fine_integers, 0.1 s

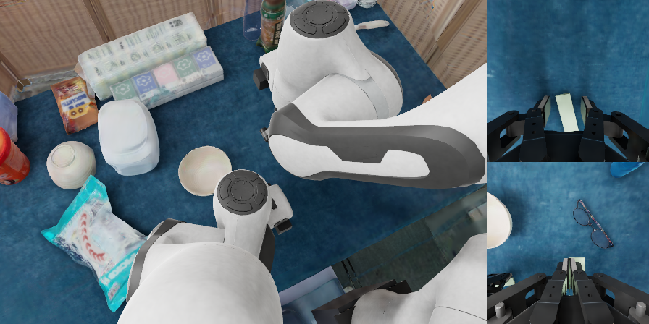R 393 -215 162, -1 0 -100, 0 -100 0, 2. L 280 -58 21, 0 1 -100, -100 -1 0, 38. Camera 136 4 836, 35 -16 -92, -42 -91 0
39324,-21473,16183,31393,56,-101,193,27977,-5845,2085,-22255,22088,76,3809

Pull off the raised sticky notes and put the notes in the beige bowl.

39324,-21472,16184,31393,56,-101,37,27974,-5837,2298,-22316,22067,19,3796
